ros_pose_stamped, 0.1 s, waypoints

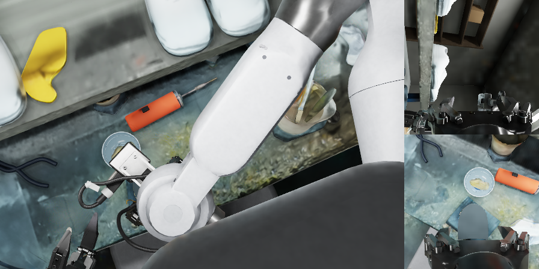R 225 47 116, 19 12 -97, 49 -87 -1, 87. L 194 152 280, 72 -61 33, -18 29 94, 87. Camera 118 -4 1024, 18 -7 -98, -36 -93 0
right_pose: {position: {x: 0.2246, y: 0.0469, z: 0.1158}, orientation: {x: -0.962, y: -0.249, z: -0.108, w: 0.034}}
right_gripper: {position: 0.0871}
left_pose: {position: {x: 0.1942, y: 0.1524, z: 0.2798}, orientation: {x: 0.512, y: 0.271, z: 0.305, w: 0.756}}
left_gripper: {position: 0.0866}

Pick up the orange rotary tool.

right_pose: {position: {x: 0.2242, y: 0.0481, z: 0.1161}, orientation: {x: -0.962, y: -0.248, z: -0.108, w: 0.034}}
right_gripper: {position: 0.0876}
left_pose: {position: {x: 0.1948, y: 0.1526, z: 0.2802}, orientation: {x: 0.515, y: 0.270, z: 0.304, w: 0.755}}
left_gripper: {position: 0.0878}
